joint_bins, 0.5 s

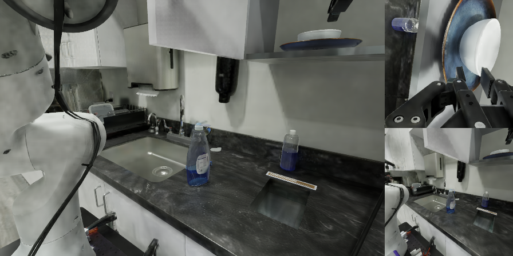R joints 65 -36 -87 -77 -1 116 44, 539 -445 714, 77 14 -62, 61 10 79, 28. Camera -118 -450 558, 80 53 -27, 56 -83 1

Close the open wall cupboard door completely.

127 129 128 128 130 128 126 81
